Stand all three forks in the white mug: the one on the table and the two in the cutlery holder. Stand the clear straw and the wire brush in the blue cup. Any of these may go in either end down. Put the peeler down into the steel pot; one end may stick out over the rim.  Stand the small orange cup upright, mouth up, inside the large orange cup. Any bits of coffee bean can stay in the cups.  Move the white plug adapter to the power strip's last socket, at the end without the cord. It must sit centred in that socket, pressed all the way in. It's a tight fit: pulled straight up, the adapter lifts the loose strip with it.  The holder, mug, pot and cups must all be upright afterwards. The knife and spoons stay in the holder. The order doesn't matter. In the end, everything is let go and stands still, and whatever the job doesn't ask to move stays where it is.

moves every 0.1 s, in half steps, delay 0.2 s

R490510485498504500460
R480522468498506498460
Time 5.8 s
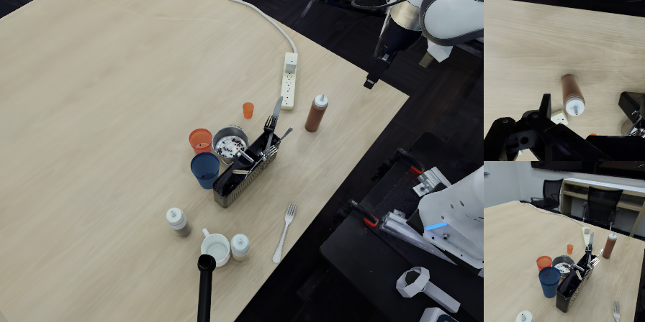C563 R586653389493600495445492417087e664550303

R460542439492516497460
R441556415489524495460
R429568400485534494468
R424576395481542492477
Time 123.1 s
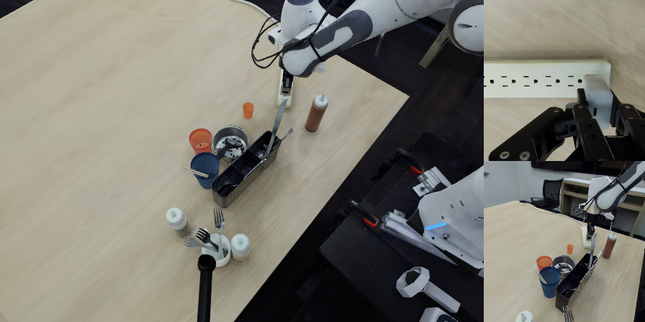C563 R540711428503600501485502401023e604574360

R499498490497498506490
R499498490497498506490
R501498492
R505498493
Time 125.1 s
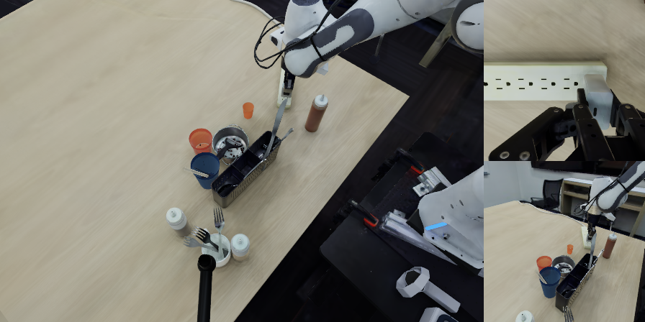C563 R541711427500600500486500401023e605573360

R497520504
R495522507
R495522507
R493522507
R493522507
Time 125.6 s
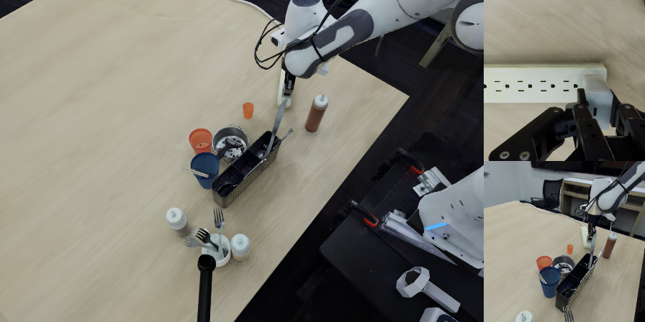C563 R541712427500600499486499401023e605573361

R493522509
R493522509
R493524509
R493526509
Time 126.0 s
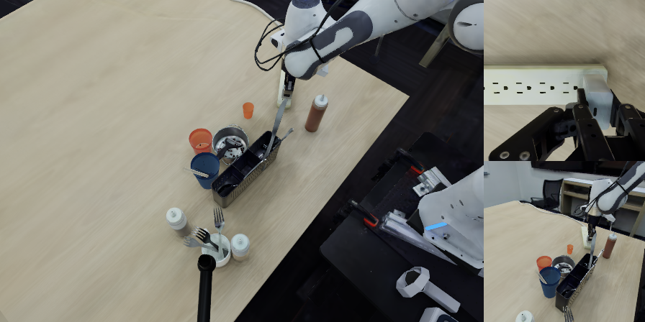C563 R541713427500600499486499401023e604574361

R493528509
R495532507
R494536503
R496540502
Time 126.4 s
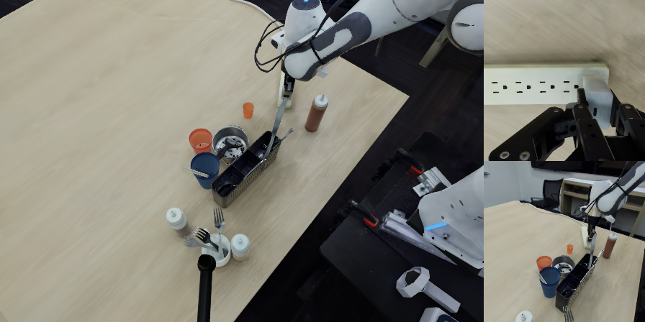C563 R541714427500600500486500401023e604574361

R494542503
R495544505
R495552505
R495558505
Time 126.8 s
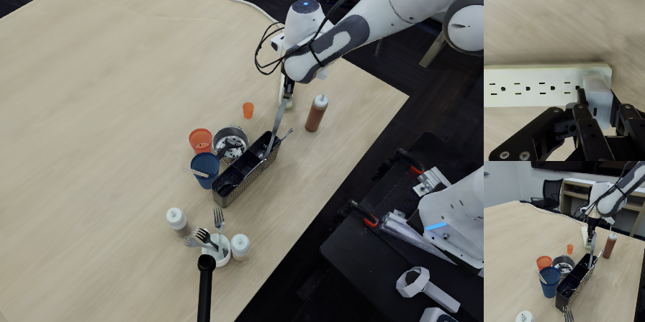C563 R541716427499600500486500401023e603575362

R495564505
R495562505
R495554505
R495554507
R495554507
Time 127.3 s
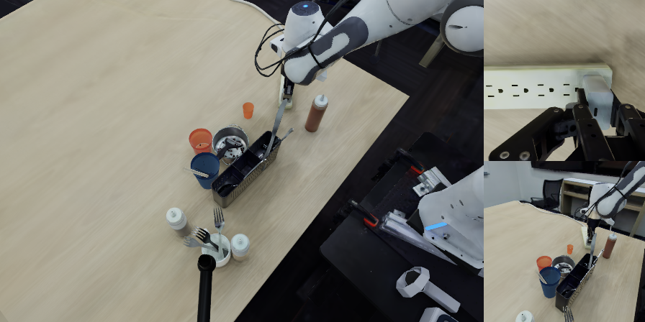C563 R541717427499600500486500401023e603576362

R495538507
R495522507
R495512507
R495502507
R495502507
R495502507
R495502507
R495502507
R495502507
R495502507
R495502505
R495504505
R497504504
R498504502
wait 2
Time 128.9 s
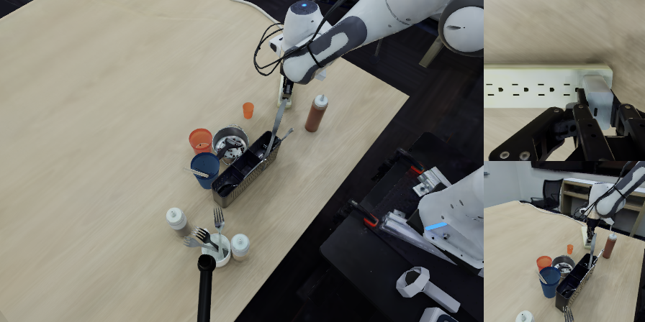C563 R540717428500600500486500401023e603577363

hold
hold
R500502500500500498514
R500502500500500498514
R500502500502500498514
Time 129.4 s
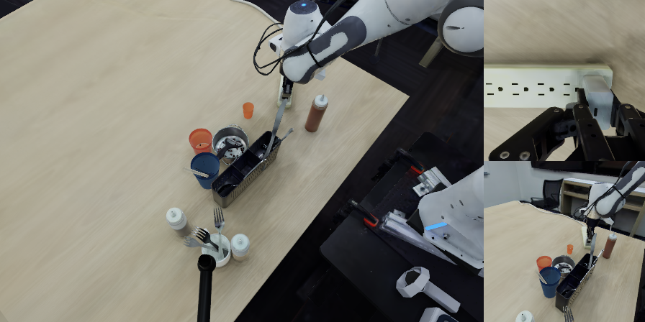C563 R540717428500600500486499401023e602577363

R502502498502500500507
hold
hold
R504500501
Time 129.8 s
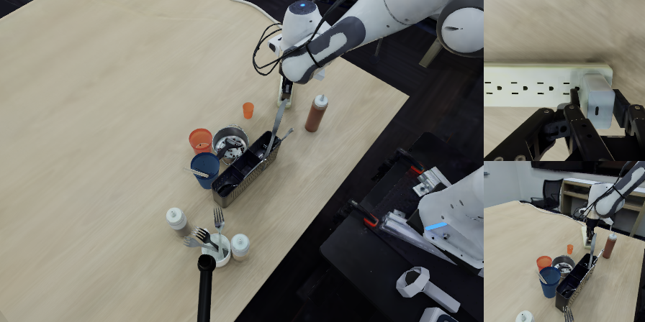C563 R540718428500600499487499401037e602577363

R504500501
hold
hold
hold
